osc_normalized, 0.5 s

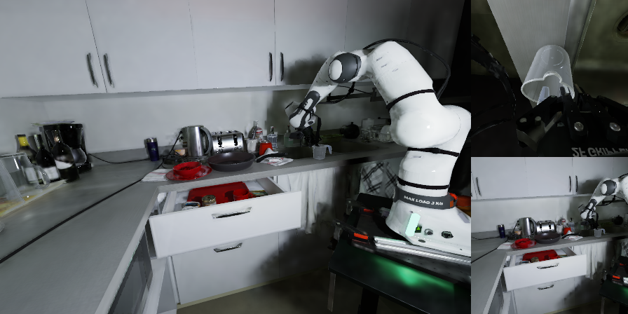R 457 -499 75, -40 -40 -83, 80 -59 -9, 13. Camera 85 759 338, 64 -73 -24, -76 -65 -7

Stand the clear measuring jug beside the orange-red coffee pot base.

[0.001, 0.001, 0.011, 0.004, -0.005, 0.004, 1.00]
